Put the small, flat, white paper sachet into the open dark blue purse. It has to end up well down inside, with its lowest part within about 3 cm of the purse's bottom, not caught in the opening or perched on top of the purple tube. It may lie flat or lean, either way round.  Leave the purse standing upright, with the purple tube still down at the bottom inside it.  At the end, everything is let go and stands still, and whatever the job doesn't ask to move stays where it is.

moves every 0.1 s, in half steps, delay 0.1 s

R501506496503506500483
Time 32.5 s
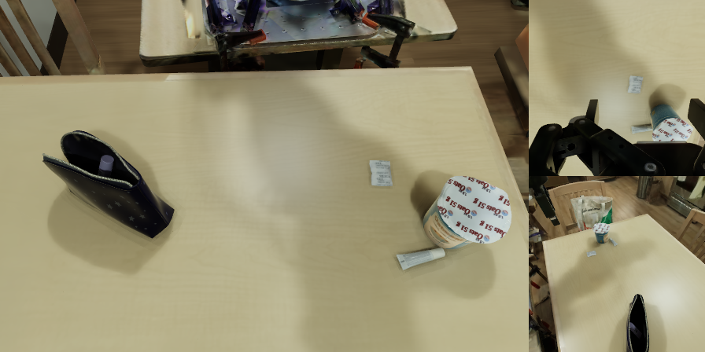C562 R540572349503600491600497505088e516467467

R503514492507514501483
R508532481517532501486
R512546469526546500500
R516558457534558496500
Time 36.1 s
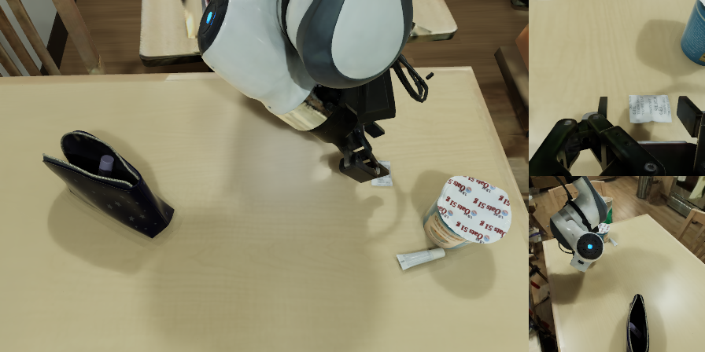C562 R549628328571570497495501400070e514479388

hold
R502504497
R505510494
R507520491
R509530489
R507538491
R506542492
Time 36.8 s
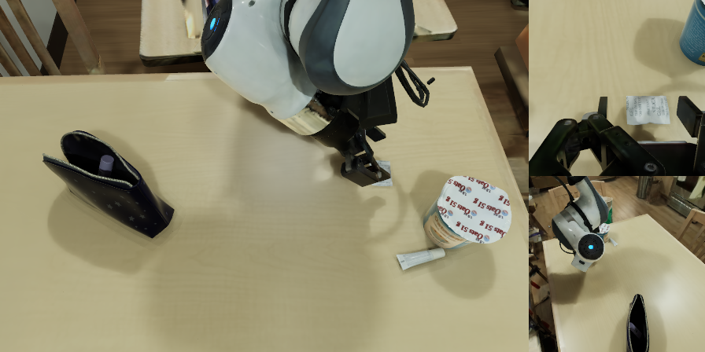C562 R550630327571570496495500400070e514481386

R504536495
R502530497
R501520496
R501514496
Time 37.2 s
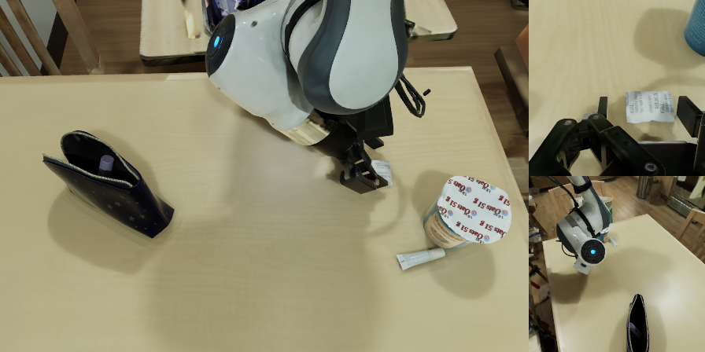C562 R551635327571570497495501400070e513484383

R500510497
R501508498
R501508498
R500508500
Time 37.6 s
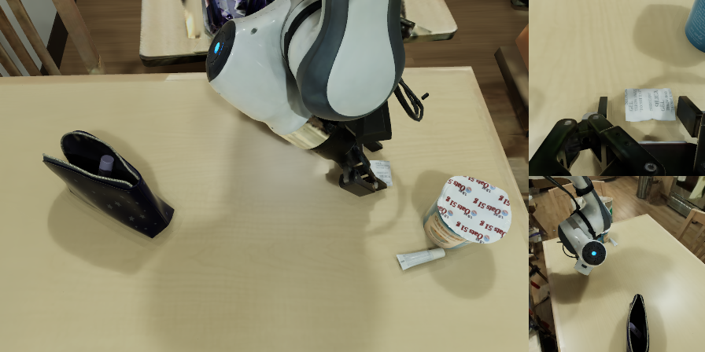C562 R551636326571570497495501400070e513485381

R500508500
R500508500
R500508500
R500508500
R500508500
R500508500
R500508500
R500508500
R500502500499498502460
R500496500499498502460
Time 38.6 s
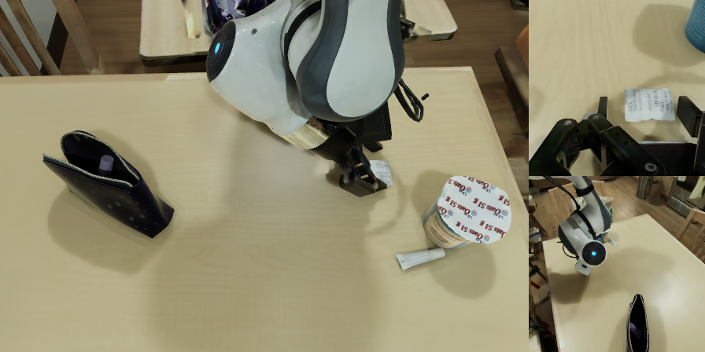C562 R551636326571570497495500400069e513485381

R499496502500498503460
R498494506500498503460
R497494508500498503460
R498494509500498503460
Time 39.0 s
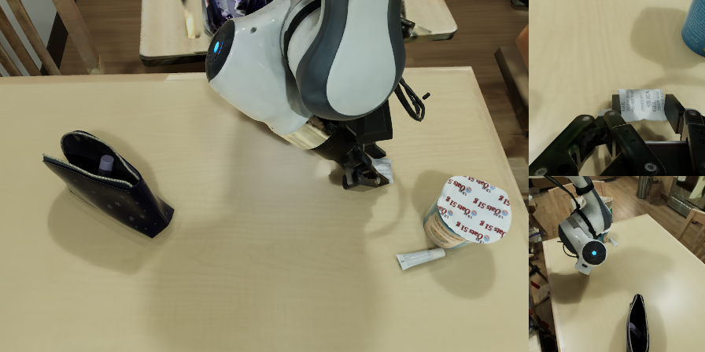C562 R551635325571570496495500400048e513485382

R497494508500498503460e503500500
R497494508500498503460e503500500
R498494509e503500500
R497494508e503500500
R497494508e503500500
R498494509e503500500
R495476509
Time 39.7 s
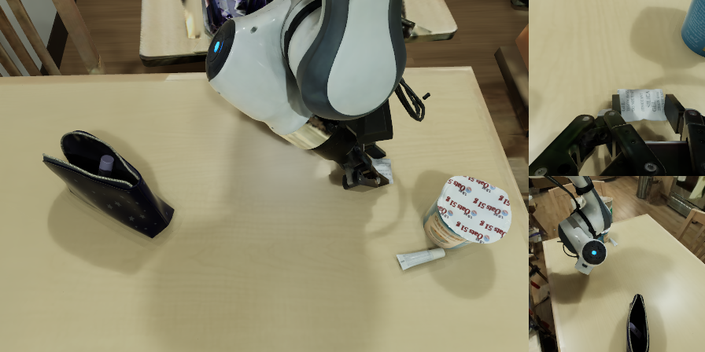C562 R551635325571570496495500400048e513485382

R495460509502496504490
R479418507503484510490
R462382503502476517490
R433362501501468521490
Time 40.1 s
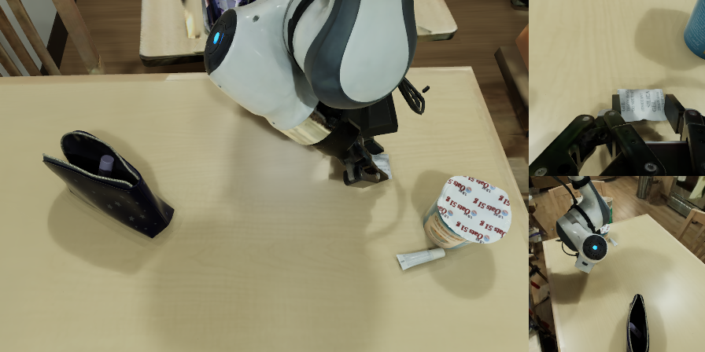C562 R549631326568573500501499400048e513481386

R413352503501464524490
R390366510501460524490
R374384510501460524490
R363408506500458523490
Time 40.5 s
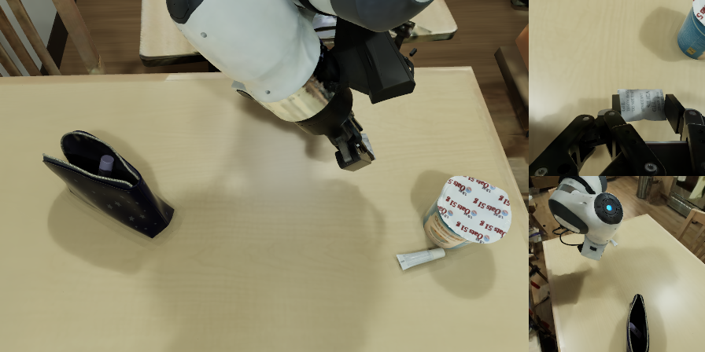C562 R535613324555583510522498402048e514472398

R355424502499458524490
R349440500497458523490
R345448499495456522490
R342456500494454521490
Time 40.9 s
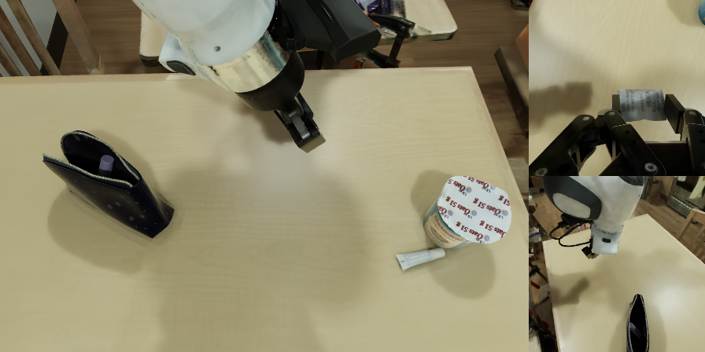C562 R513602323538591516542498409048e512469405

R339460500492454519490
R339466500491454518490
R338470502491452518490
R335474499488452518490
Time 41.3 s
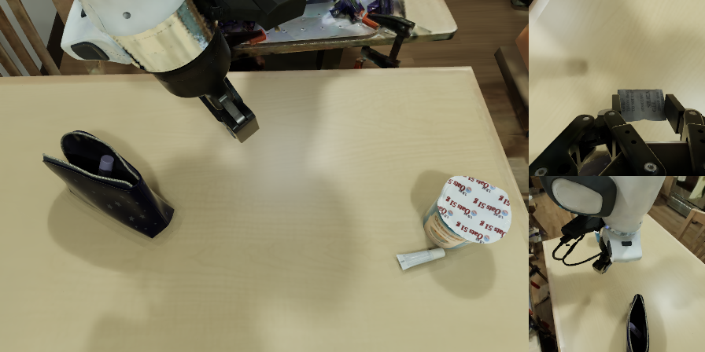C562 R489597322522596516562499422048e510469407

R333480495485452519490
R331486494484454518490
R330490493482454516490
R328496491483456515490
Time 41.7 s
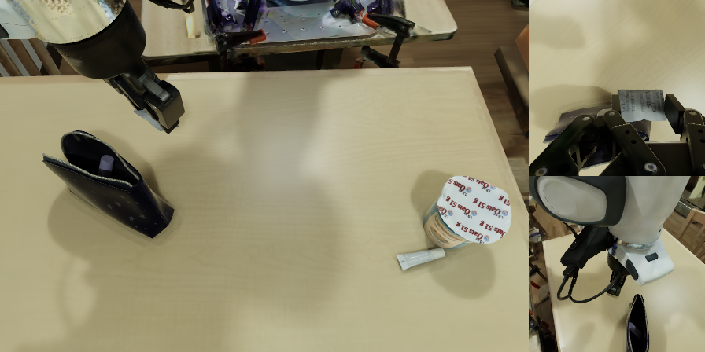C562 R465593321509599510579499439048e506469408

R327502490484460513490
R342508490490468510490
R359512491493476505490
R395514488498486503490
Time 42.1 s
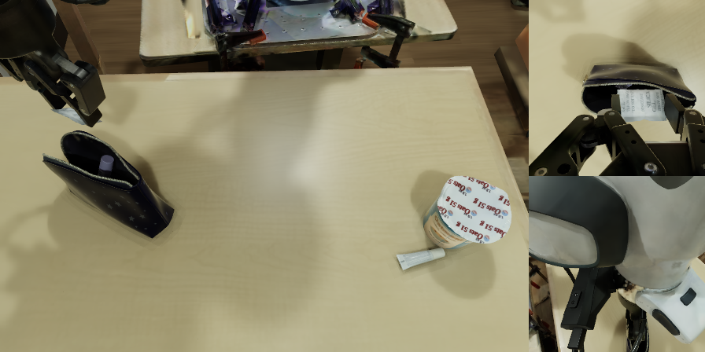C562 R441591321501600501589500455048e502470407

R424514486500492500490
R456514485
R474512487
R485510490
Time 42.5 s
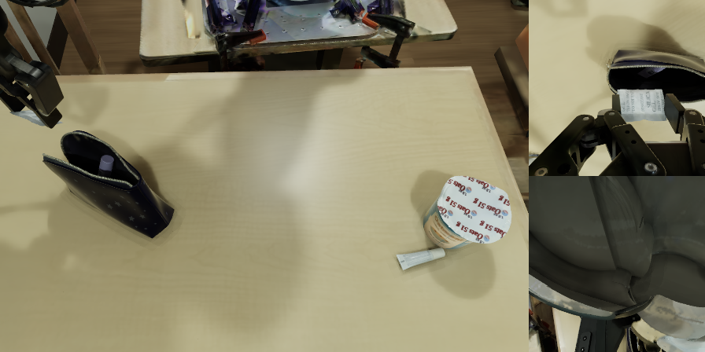C562 R431592320498600500591502459048e499472404

R489508494
R490508497
R490508500
R493506502
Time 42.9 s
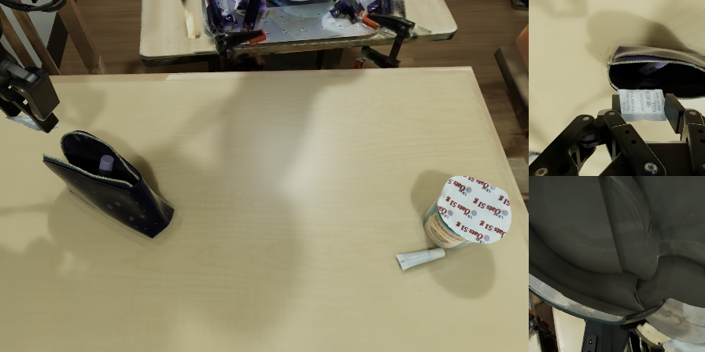C562 R430592319499600499591501460048e498473403

R498502503
hold
R503496502
R503496502
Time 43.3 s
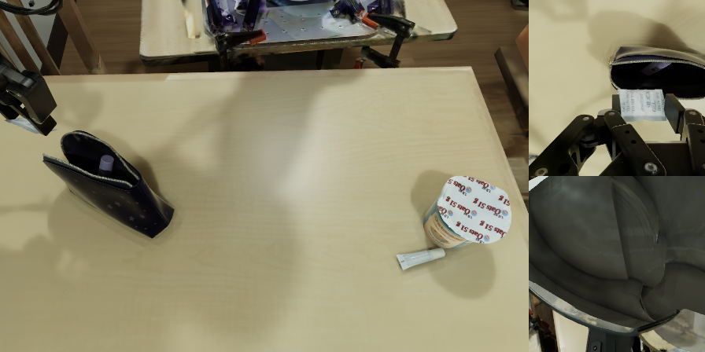C562 R429594319500600500591500459048e497474401

R502496501
R502496501
R507500501
R514506498
R517526498
R518548496
R517568498
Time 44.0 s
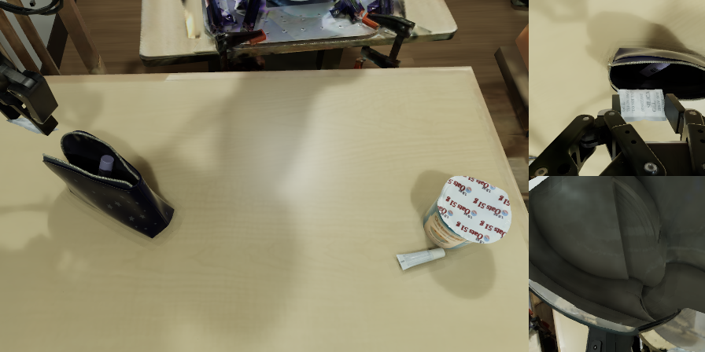C562 R430594319501600501591500459048e497474401

R512580497
R509580495
R507574495
R505562494
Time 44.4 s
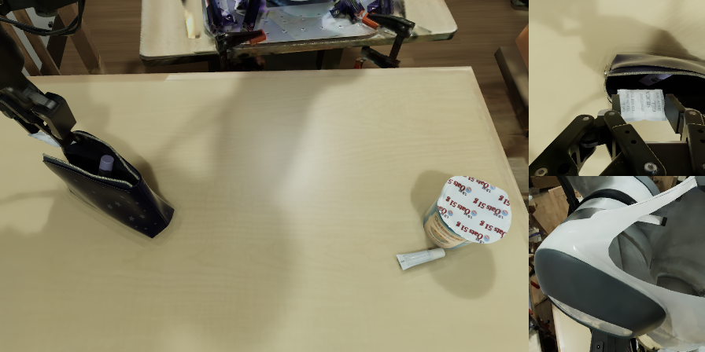C562 R431603319502600502591499459048e496477397

R502554494495500503490
R502546494495500503490
R501540493495500503490
R501538496495500503490
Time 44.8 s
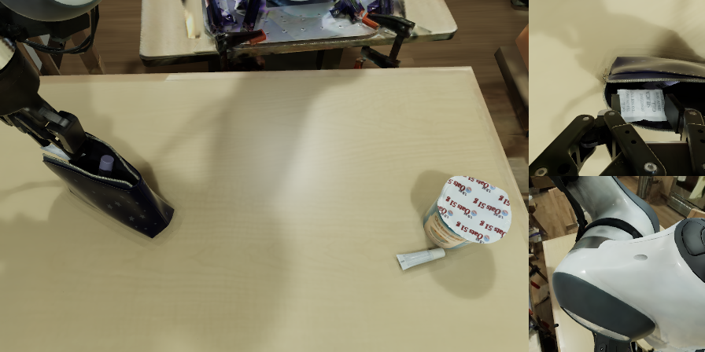C562 R431610319502600502591499459048e494480394

R501538496495498503490
R500538497495498503490
R500538500
R500538500
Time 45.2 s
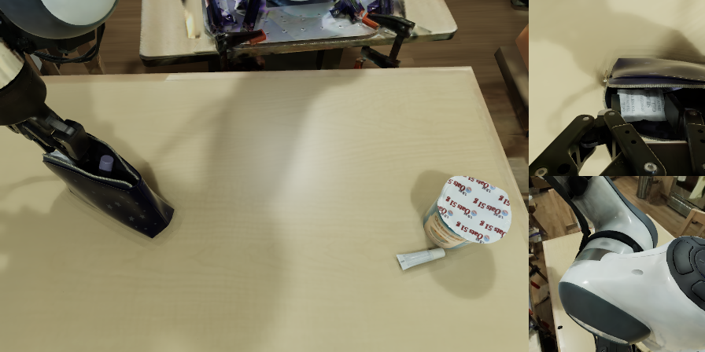C562 R431614319502600502591499459048e493481392

R503536500
R504532498
R506526499
R504518498
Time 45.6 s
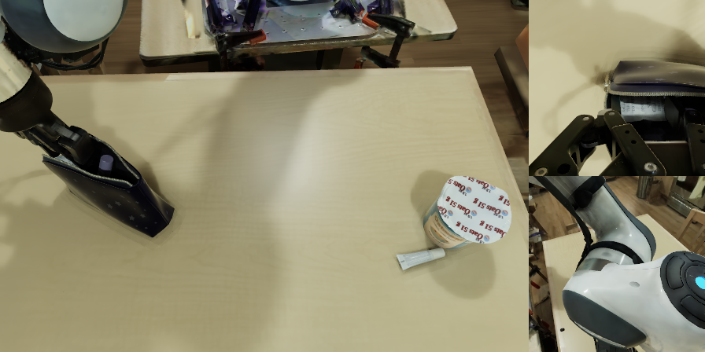C562 R430618320502600502591499459048e492483390

R504514498
R504510498
R505510497
R505510497
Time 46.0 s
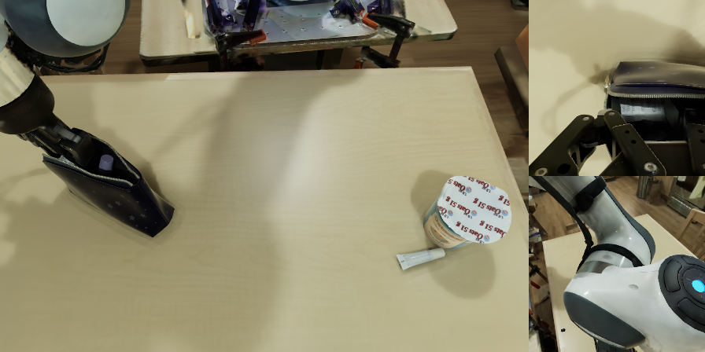C562 R430619319501600502591500459048e492483390

R506508499
R504504501
hold
hold
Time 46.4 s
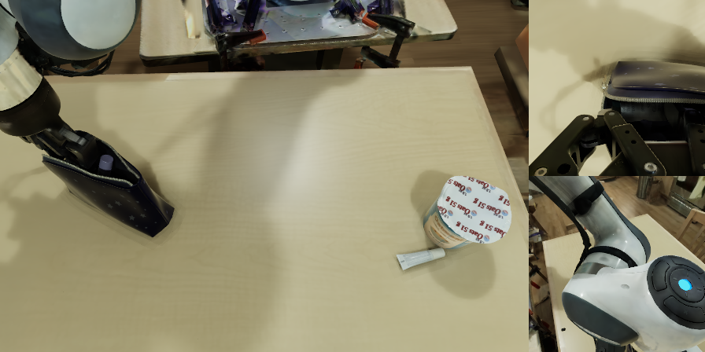C562 R431621319500600500591500459048e492483390

R500496500
R502496501
R502496501
R502496501
R502496501
R502496501
R502496501
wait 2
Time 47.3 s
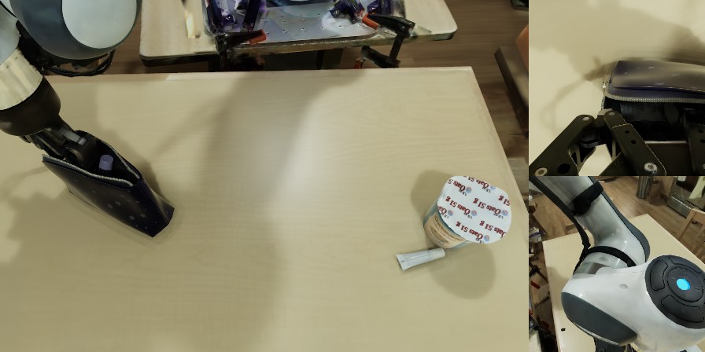C562 R431620319500600500591500459048e492483390

hold
R502500501501500498514
R502500501501500498506
R500500500500500500506
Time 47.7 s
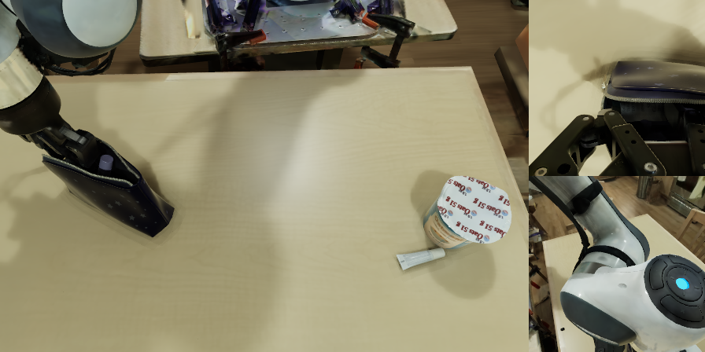C562 R431620319500600500591500459051e492483390

hold
R500490500
R502480501
R506458499
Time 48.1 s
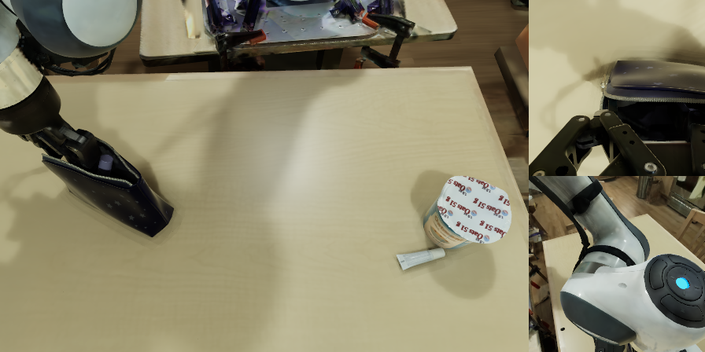C562 R431620319500600499591500459054e492483391

R510440497
R511410499
R512388502
R509376505
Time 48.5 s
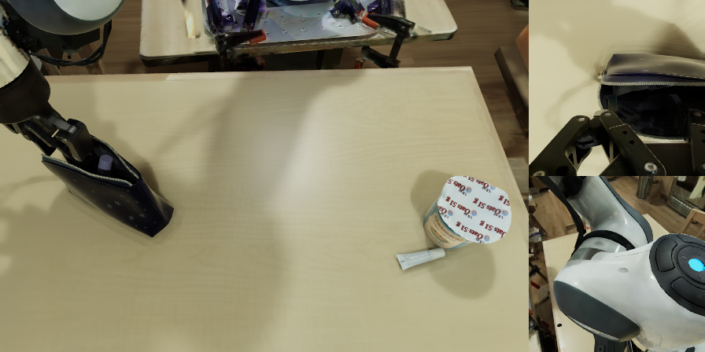C562 R432612318501600498592498460054e494479394

R504372508506502502500
R501394508506504502500
R497418508506504502500
R493454505508504503500
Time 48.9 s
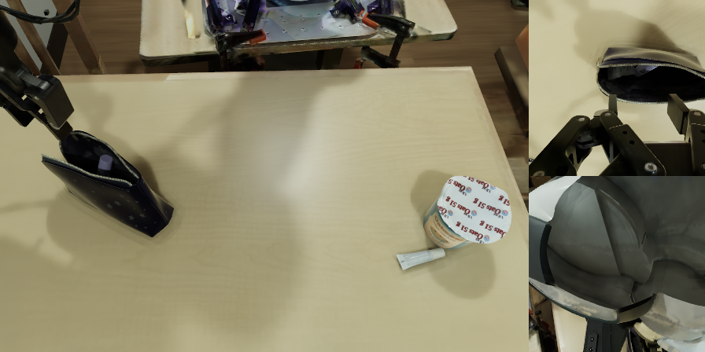C562 R433594318502600497592497460054e498473402

R492482504508504503500
R492498501508504503500
R492504501508502503500
R490504500506502505500
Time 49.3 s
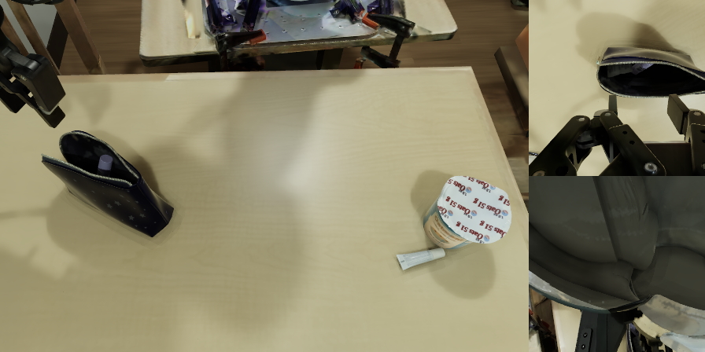C562 R434589318502600497592497460054e499472405

R490504500506502505500
R491504498505502504500
R492504497
R494504495
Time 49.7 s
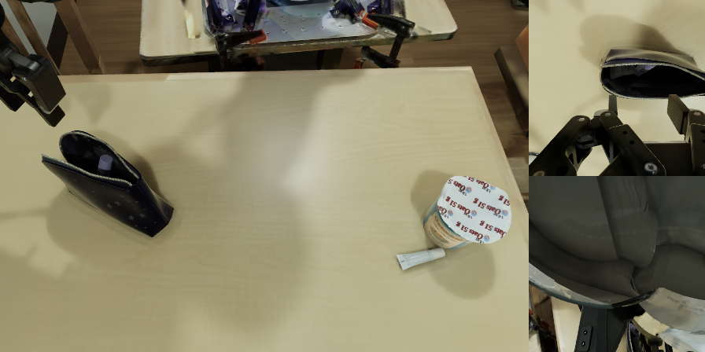C562 R433589319500600499591499460054e499472404

R494502495
R497502498
hold
hold
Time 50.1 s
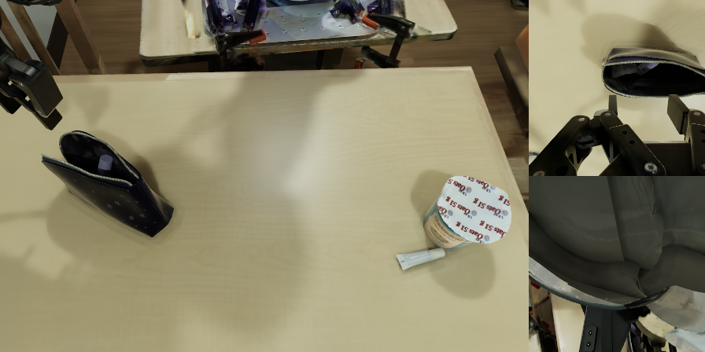C562 R432590318500600500591500459054e499472403

hold
hold
hold
hold
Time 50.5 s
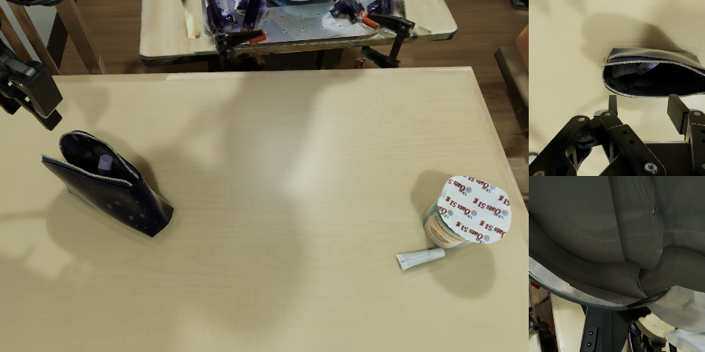C562 R432590318500600500591500459054e499472403

hold
hold
hold
hold
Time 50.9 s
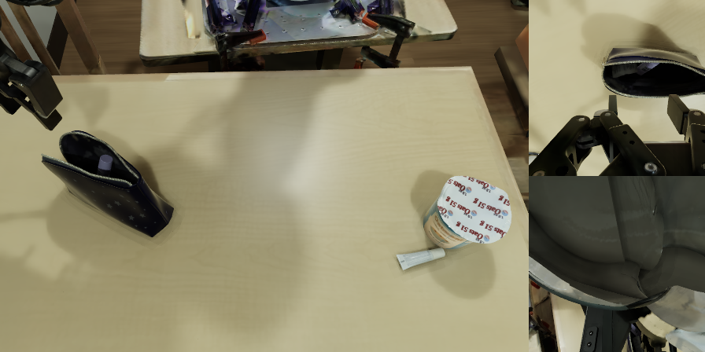C562 R432590318500600500591500459054e499472403

hold
hold
hold
hold
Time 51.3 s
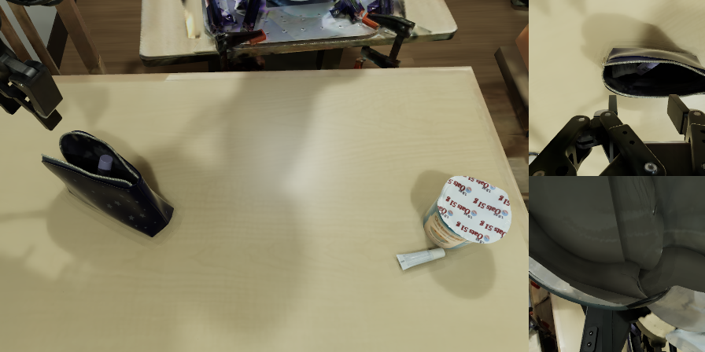C562 R432590318500600500591500459054e499472403

done
